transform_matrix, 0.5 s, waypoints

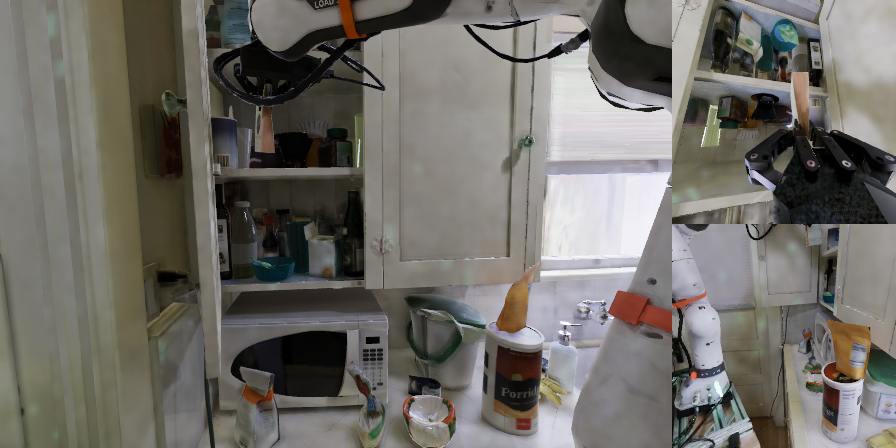R 622 167 786, 83 -18 -53, 22 98 1, 16. Camera -80 413 598, 85 -51 -10, -52 -86 -1
matrix: -0.520 0.219 0.826 0.622 0.123 0.976 -0.181 0.167 -0.845 0.008 -0.534 0.786; gripper: 0.016

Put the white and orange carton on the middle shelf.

matrix: -0.560 0.239 0.793 0.755 0.137 0.971 -0.196 0.145 -0.817 -0.001 -0.576 0.776; gripper: 0.000
